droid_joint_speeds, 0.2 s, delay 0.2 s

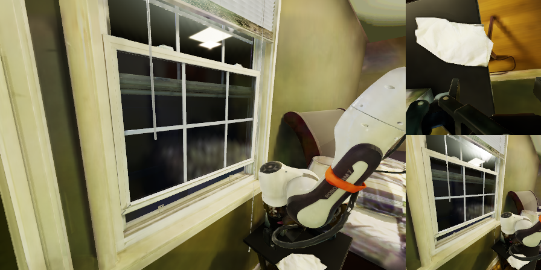R joints -11 6 10 -145 -31 143 36, 432 -51 182, -8 -28 -96, 20 94 -29, 83. Camera 228 538 711, 74 -64 -20, -65 -76 1

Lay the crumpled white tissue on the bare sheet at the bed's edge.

[0.00, 0.02, -0.01, 0.00, -0.02, 0.02, 0.01, 0.00]
